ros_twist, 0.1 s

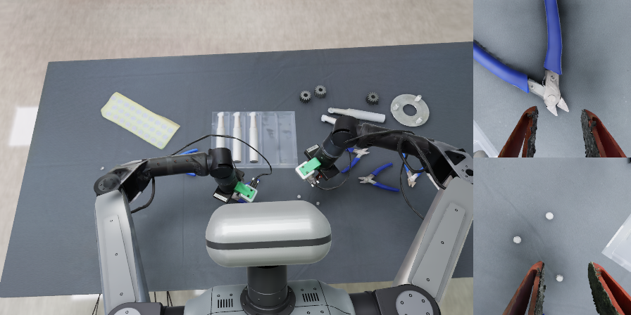R 402 -199 125, -13 23 -97, 87 49 0, 31. L 378 57 64, -5 -10 -99, -84 54 -1, 31. Camera 28 43 1165, 39 -1 -92, -7 -100 -2

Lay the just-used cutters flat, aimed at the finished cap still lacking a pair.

right_twist: {linear: {x: 0.005, y: -0.054, z: 0.008}, angular: {x: 0.00, y: 0.00, z: 0.00}}
right_gripper: {position: 0.032}
left_twist: {linear: {x: -0.036, y: -0.085, z: -0.032}, angular: {x: 0.00, y: 0.00, z: 0.00}}
left_gripper: {position: 0.032}
